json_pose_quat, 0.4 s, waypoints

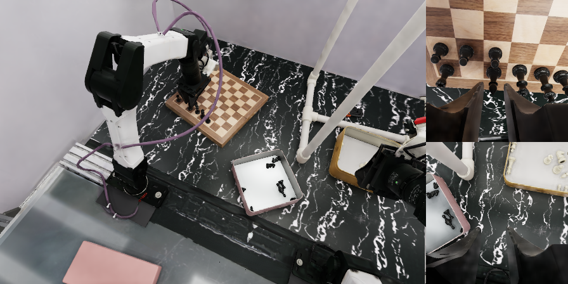R 212 -258 215, 71 18 -68, 18 -98 -7, 30. L 337 283 65, 15 -3 -99, -22 -98 0, 24. Camera -120 -10 712, 45 20 -87, 42 -91 1
{"right": {"position": [0.212, -0.258, 0.215], "rotation": [0.069, -0.915, -0.067, -0.392], "gripper": 0.030}, "left": {"position": [0.337, 0.283, 0.065], "rotation": [0.007, 0.991, -0.109, 0.075], "gripper": 0.024}}

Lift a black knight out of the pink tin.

{"right": {"position": [0.163, -0.218, 0.206], "rotation": [0.078, -0.918, -0.233, -0.310], "gripper": 0.029}, "left": {"position": [0.338, 0.282, 0.069], "rotation": [0.008, 0.991, -0.108, 0.079]}}
